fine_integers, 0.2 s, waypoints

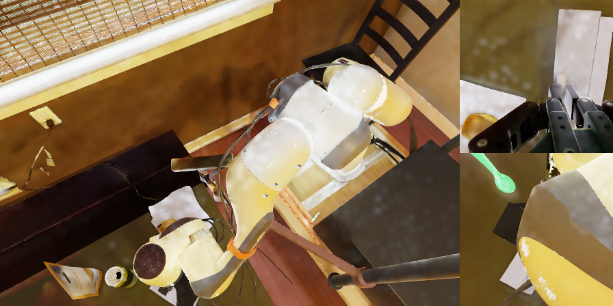R 706 80 99, -1 1 -100, 89 46 0, 9. Camera 607 214 1040, -25 -38 -89, -83 56 0
70638,7960,9894,-16246,-26745,-64,884

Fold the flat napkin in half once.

73923,9235,10194,-16328,-26846,11,42
